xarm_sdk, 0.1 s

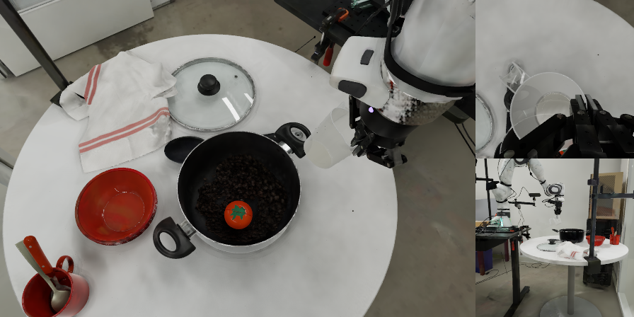R 502 167 219, -11 -5 -99, 41 91 -9, 6. Camera 819 209 663, -31 -33 -89, -73 69 0
arm.set_servo_cartesian([502.4, 167.4, 218.7, -174.7, -4.3, 155.1])
arm.set_gripper_position(60)

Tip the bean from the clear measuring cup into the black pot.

arm.set_servo_cartesian([479.1, 186.4, 188.4, -174.3, -17.1, 160.5])
arm.set_gripper_position(0)
